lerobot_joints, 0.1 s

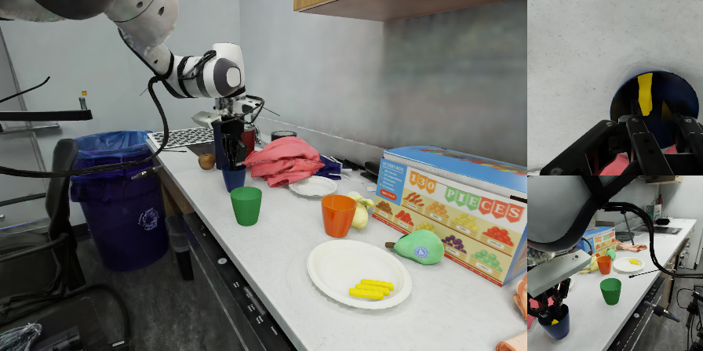R joints 20 33 6 -88 -5 122 38, 639 295 74, 1 0 -100, 19 98 1, 25. Camera 178 -342 357, 63 69 -37, 73 -68 -1
{"j1.pos": 19.8, "j2.pos": 33.0, "j3.pos": 6.2, "j4.pos": -88.1, "j5.pos": -4.6, "j6.pos": 121.6, "j7.pos": 38.3, "grip.pos": 28}

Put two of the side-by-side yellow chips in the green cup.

{"j1.pos": 18.0, "j2.pos": 25.5, "j3.pos": 4.6, "j4.pos": -93.6, "j5.pos": -2.8, "j6.pos": 119.1, "j7.pos": 39.1, "grip.pos": 28}
